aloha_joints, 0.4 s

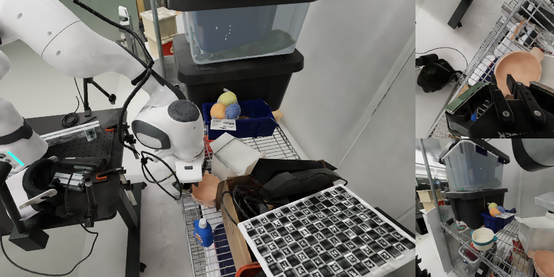R joints -23 40 0 -99 5 139 22, 620 -248 112, 1 6 -100, 76 65 5, 26. Camera 613 -675 776, 9 69 -72, 99 -13 0
[-0.398, 0.705, -0.001, -1.721, 0.091, 2.419, 0.376, 0.29]

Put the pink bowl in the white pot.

[-0.408, 0.722, 0.004, -1.726, 0.100, 2.486, 0.364, 0.29]
